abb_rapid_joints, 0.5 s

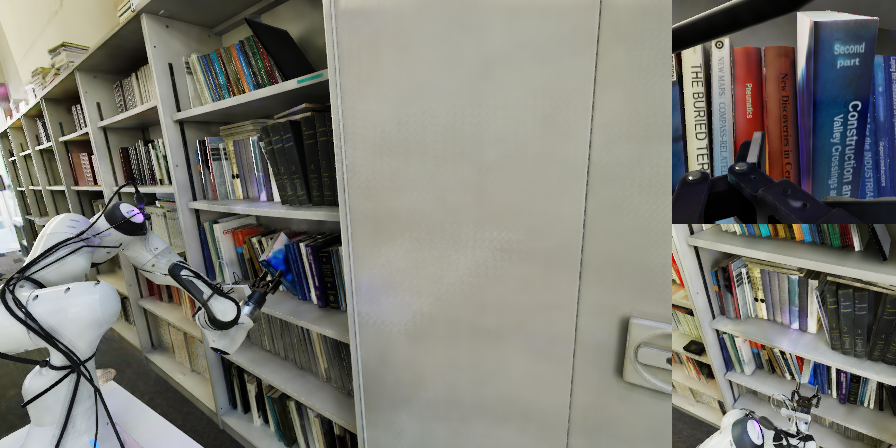R joints 57 61 -38 -122 -140 83 13, 691 105 182, 87 8 48, -2 -98 21, 88. Camera -131 -813 611, 79 58 -21, 58 -81 -8
MoveAbsJ [56.6,61.1,-38.2,-121.8,-139.9,83.0,13.4], vmax, fine, tool0;
g_MoveTo 87.5;

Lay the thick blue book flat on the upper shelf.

MoveAbsJ [56.9,62.4,-38.4,-120.4,-138.4,83.2,12.8], vmax, fine, tool0;
g_MoveTo 88.0;
